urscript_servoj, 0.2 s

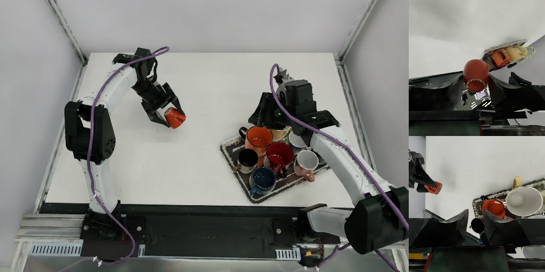R joints 17 70 57 -28 -14 24, 307 -150 185, 62 45 -64, 17 -87 -46, 40. L joints -13 115 100 -69 30 -47, 343 122 138, -6 -49 -87, 53 -75 39, 61. Camera -182 -6 940, 49 3 -87, 2 -100 -2
servoj([0.3025, 1.2212, 0.9884, -0.4905, -0.2504, 0.4185]) # right
rq_move(143) # right
servoj([-0.2189, 1.9988, 1.7501, -1.2108, 0.5250, -0.8202]) # left
rq_move(84) # left

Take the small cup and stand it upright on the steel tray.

servoj([0.3208, 1.1344, 0.8588, -0.2333, -0.3479, 0.4596]) # right
servoj([-0.2585, 2.0350, 1.7938, -1.2268, 0.7145, -0.8998]) # left
rq_move(201) # left
